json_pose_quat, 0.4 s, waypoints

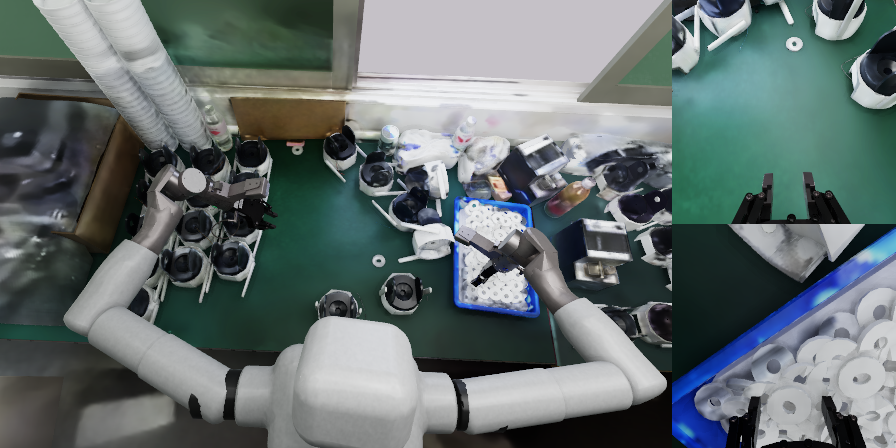R 348 -422 64, 1 0 -100, 76 -65 0, 57. L 439 214 205, -2 -67 -74, -100 3 0, 28. Camera 30 34 1145, 40 0 -92, 4 -100 2
{"right": {"position": [0.348, -0.422, 0.064], "rotation": [0.000, -0.908, -0.418, -0.003], "gripper": 0.057}, "left": {"position": [0.439, 0.214, 0.205], "rotation": [0.259, 0.650, -0.670, 0.249], "gripper": 0.028}}

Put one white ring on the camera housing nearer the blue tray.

{"right": {"position": [0.347, -0.423, 0.069], "rotation": [-0.001, -0.908, -0.418, -0.005], "gripper": 0.056}, "left": {"gripper": 0.029}}
